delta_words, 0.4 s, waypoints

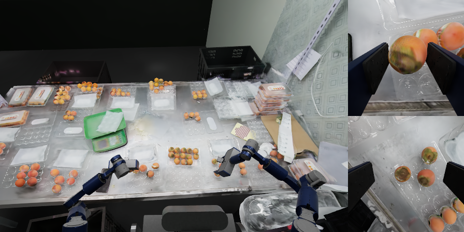R 294 1067 520, -18 94 29, 50 -16 85, 85. L -270 1109 517, 0 96 28, 100 -1 4, 45. Camera 1200, 1 76 66, 100 -1 0

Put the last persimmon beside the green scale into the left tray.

R open 1 L left 4 down 29 near 26 tipnear 3 ccw 2 close 6
